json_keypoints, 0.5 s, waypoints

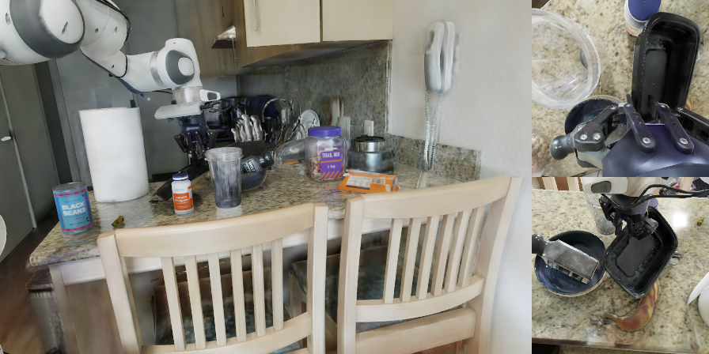R 683 38 113, 2 -7 -100, -11 99 -7, 31. Camera -178 -560 325, 88 39 -26, 39 -92 -5
{"arm": {"points": [679.7, 46.8, 232.7, 685.5, 12.7, 115.0, 679.8, 63.6, 111.2]}}

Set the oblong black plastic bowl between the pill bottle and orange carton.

{"arm": {"points": [676.1, 44.7, 232.4, 683.1, 10.4, 114.7, 677.3, 62.0, 110.8]}}
